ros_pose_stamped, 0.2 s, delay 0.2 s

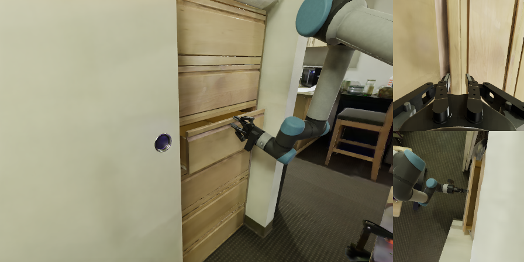R 720 -40 445, 96 0 29, -29 -1 96, 31. Camera 190 708 734, 69 -63 -35, -68 -74 1
pose: {position: {x: 0.7198, y: -0.0403, z: 0.4445}, orientation: {x: 0.424, y: 0.419, z: 0.572, w: 0.564}}
gripper: {position: 0.0315}

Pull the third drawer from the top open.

pose: {position: {x: 0.6198, y: -0.0443, z: 0.4593}, orientation: {x: 0.437, y: 0.436, z: 0.556, w: 0.557}}
gripper: {position: 0.0311}
